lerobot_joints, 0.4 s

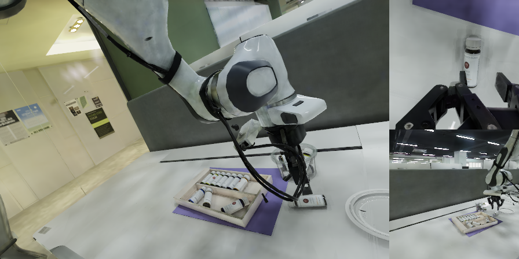R joints -13 41 -9 -109 3 150 55, 574 -249 55, -3 -7 -100, 98 18 -4, 39. Camera 160 -340 374, 75 61 -24, 51 -78 -38
{"j1.pos": -12.9, "j2.pos": 41.3, "j3.pos": -9.4, "j4.pos": -108.7, "j5.pos": 3.1, "j6.pos": 149.8, "j7.pos": 55.3, "grip.pos": 46}

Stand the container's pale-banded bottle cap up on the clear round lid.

{"j1.pos": 26.9, "j2.pos": 47.6, "j3.pos": -41.5, "j4.pos": -124.5, "j5.pos": -13.2, "j6.pos": 170.8, "j7.pos": 89.4, "grip.pos": 46}
